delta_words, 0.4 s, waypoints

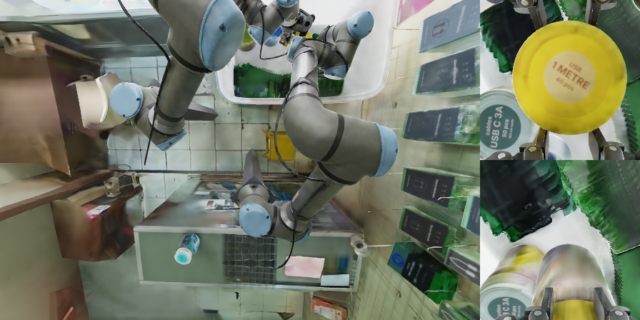R 280 990 335, -20 97 10, -48 0 -88, 41. L 183 997 386, 25 97 -6, -48 7 -87, 40. Camera 1257, -5 98 -20, 100 6 0

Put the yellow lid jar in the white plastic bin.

R left 4 down 57 away 2 tipaway 0 close 1 L right 4 down 56 near 3 tipaway 0 close 1
